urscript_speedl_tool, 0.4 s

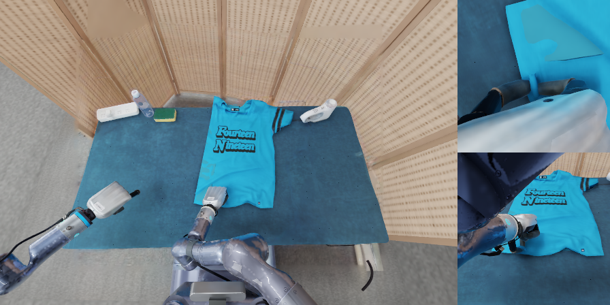R -56 841 90, -5 99 -16, 32 16 93, 7, tips 15 97 116, 1 107 146, -5 80 82, -21 79 76, -36 78 70. L -374 701 82, 3 100 5, 64 -6 77, 54, tips -9 83 135, 3 132 153, 12 75 84, 26 81 77, 40 82 66. Camera 859, 1 93 37, 100 -1 0

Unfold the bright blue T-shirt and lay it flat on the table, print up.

speedl(in_tool([-0.038, 0.012, -0.057, -0.06, 0.00, -0.22]), a=5) # right
rq_move(106) # right
set_thumb([-0.004, -0.026, 0.041]) # right
set_index([0.005, 0.048, 0.015]) # right
set_middle([0.000, 0.000, 0.000]) # right
set_ring([0.000, 0.000, 0.000]) # right
set_little([0.000, 0.000, 0.000]) # right
speedl(in_tool([0.000, 0.000, 0.000, 0.00, 0.00, 0.00]), a=5) # left
rq_move(103) # left
set_thumb([0.000, 0.000, 0.000]) # left
set_index([0.000, 0.000, 0.000]) # left
set_middle([0.000, 0.000, 0.000]) # left
set_ring([0.000, 0.000, 0.000]) # left
set_little([0.000, 0.000, 0.000]) # left
